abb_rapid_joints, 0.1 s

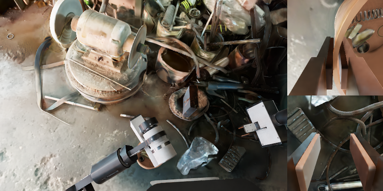R joints -70 88 71 -120 22 135 -67, 354 -233 222, -1 12 -99, 99 17 1, 27. L joints -101 -100 151 -107 -5 121 -5, 345 155 130, 0 0 -100, -86 -51 0, 4. Camera 222 201 950, 37 -6 -93, -5 -100 5
T_ROB_R: MoveAbsJ [-70.0,87.8,71.3,-120.1,21.9,135.3,-66.6], vmax, fine, tool0;
T_ROB_R: g_MoveTo 27.5;
T_ROB_L: MoveAbsJ [-100.6,-100.5,151.3,-106.6,-5.1,120.8,-4.5], vmax, fine, tool0;
T_ROB_L: g_MoveTo 4.4;

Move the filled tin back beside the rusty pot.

T_ROB_R: g_MoveTo 25.9;
T_ROB_L: MoveAbsJ [-101.2,-101.1,151.1,-107.6,-5.4,122.4,-4.8], vmax, fine, tool0;
T_ROB_L: g_MoveTo 0.0;
